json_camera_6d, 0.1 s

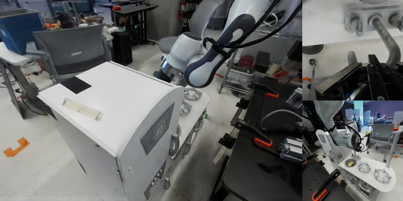R 7 -29 770, -43 61 67, -57 40 -72, 0. Camera 623, 1 -76 -65
{"arm": {"position": [0.007, -0.029, 0.770], "rotation": [0.706, 0.686, -0.177, -0.566, 0.396, -0.723], "gripper": 0.000}}

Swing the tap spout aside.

{"arm": {"position": [0.005, -0.027, 0.775], "rotation": [0.701, 0.687, -0.190, -0.573, 0.385, -0.723], "gripper": 0.000}}
